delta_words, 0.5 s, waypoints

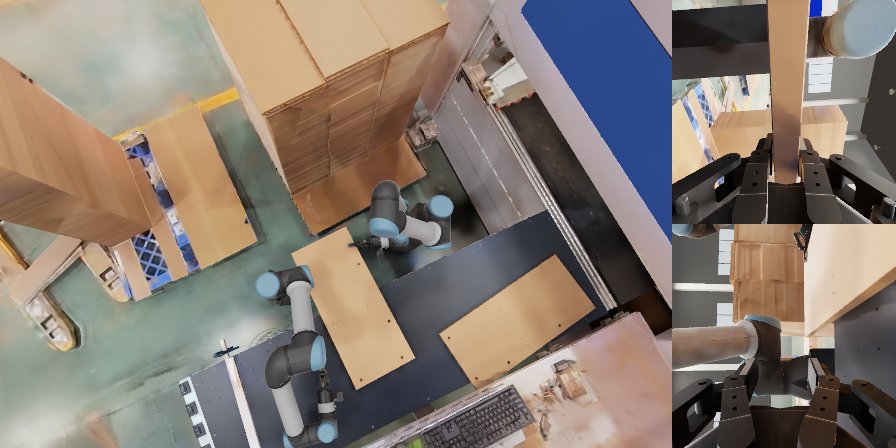R -64 1819 -290, -13 8 99, 3 100 -8, 45. L 80 1948 287, -99 0 -15, -2 -100 8, 18. Camera 1941, 0 98 20, 100 0 0

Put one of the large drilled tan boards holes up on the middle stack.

R right 106 down 34 away 46 tipnear 12 ccw 6 tipright 4 close 1 L left 37 down 113 away 153 tipnear 12 ccw 6 tipright 5 close 18
